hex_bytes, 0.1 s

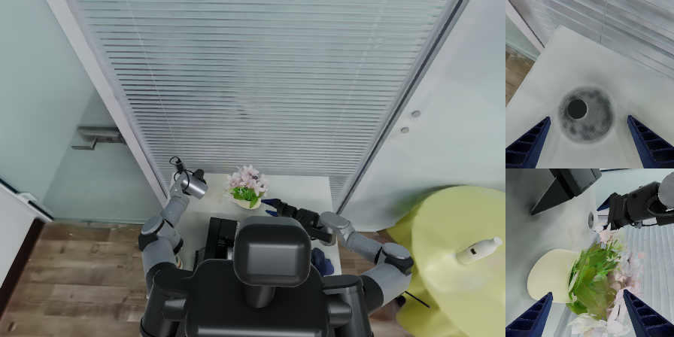R 65 1140 556, -84 35 41, -31 -94 16, 75. L -303 1249 719, -27 82 50, 88 0 47, 84. Camera 1278, 1 83 55, 100 -1 0

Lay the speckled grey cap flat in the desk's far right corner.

8008008008008008004428047F98118008008002F8
